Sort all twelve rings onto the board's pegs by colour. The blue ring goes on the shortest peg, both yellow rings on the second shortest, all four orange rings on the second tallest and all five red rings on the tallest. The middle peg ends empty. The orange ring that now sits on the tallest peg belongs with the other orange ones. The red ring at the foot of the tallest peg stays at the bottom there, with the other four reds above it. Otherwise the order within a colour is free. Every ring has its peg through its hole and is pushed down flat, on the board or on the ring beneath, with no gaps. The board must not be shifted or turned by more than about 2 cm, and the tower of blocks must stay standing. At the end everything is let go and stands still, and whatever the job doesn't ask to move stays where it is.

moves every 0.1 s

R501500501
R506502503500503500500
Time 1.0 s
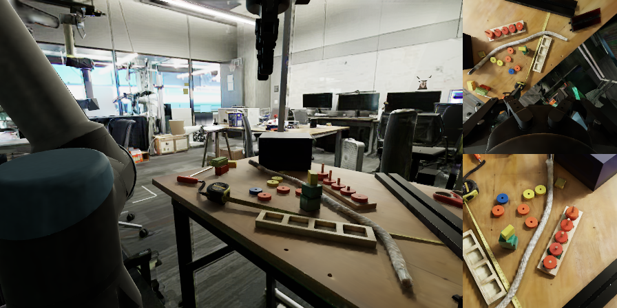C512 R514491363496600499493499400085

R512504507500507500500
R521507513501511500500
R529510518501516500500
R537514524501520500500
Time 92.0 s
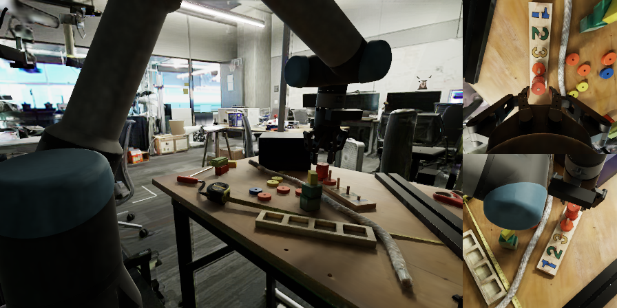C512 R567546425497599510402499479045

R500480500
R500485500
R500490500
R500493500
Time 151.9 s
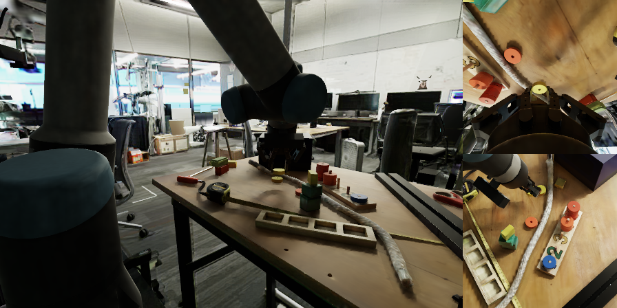C512 R536550421505589545401500511033

R577492463497482500490
R584488455499480501490
R585485448500480501490
R581483444502480501490
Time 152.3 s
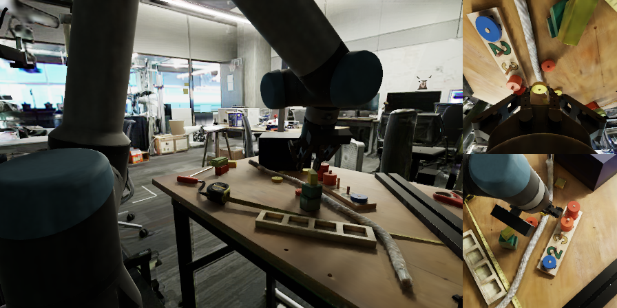C512 R555547411498590544400500495033

R573483445503482501490
R561485450503485501490
R545488461503489500490
R529492474502493500490
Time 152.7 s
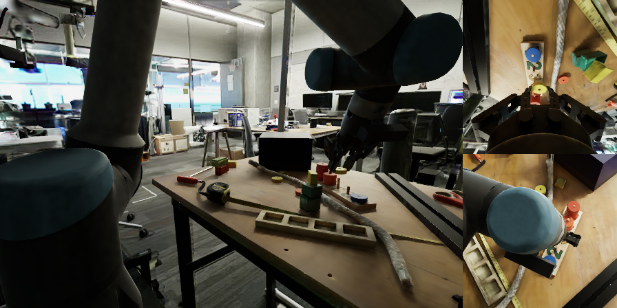C512 R570543399492589545402500482033

R517496484501496500490
R509499492
R505500496
R503501498
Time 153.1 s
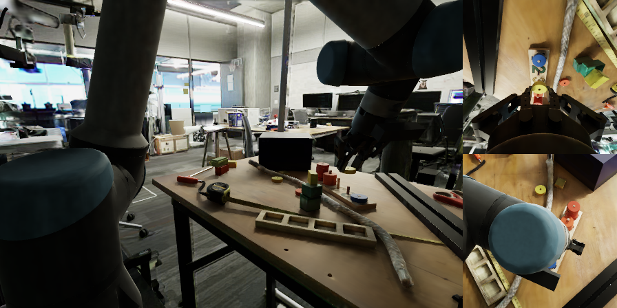C512 R573542396491588546402500480033

R502501499
hold
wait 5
R499504500
R500508499
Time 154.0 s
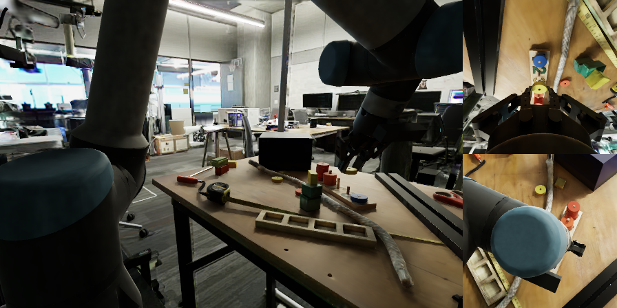C512 R573543396491588546402500479033

R500511499
R499513498
R499512498
R499511499
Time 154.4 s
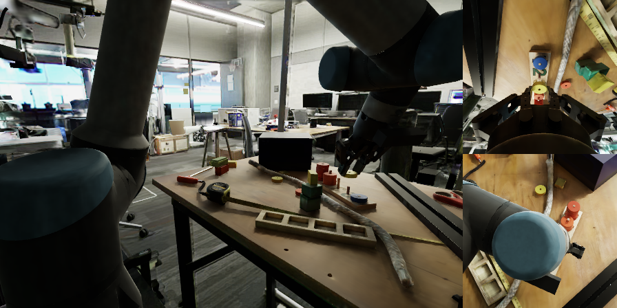C512 R573545395491588546402500480033

R499511499
R499511499
R499511499
R498509500
